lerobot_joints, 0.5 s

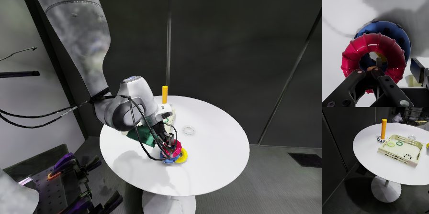R joints 9 26 -23 -146 -17 189 -2, 504 -129 54, 29 -19 -94, -13 96 -23, 48. Camera 215 -397 477, 61 63 -48, 72 -70 0
{"j1.pos": 8.8, "j2.pos": 26.3, "j3.pos": -22.8, "j4.pos": -145.7, "j5.pos": -16.9, "j6.pos": 189.3, "j7.pos": -1.6, "grip.pos": 55}

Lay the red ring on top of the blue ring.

{"j1.pos": 26.0, "j2.pos": 10.4, "j3.pos": -39.6, "j4.pos": -153.1, "j5.pos": -19.0, "j6.pos": 180.0, "j7.pos": -1.3, "grip.pos": 55}
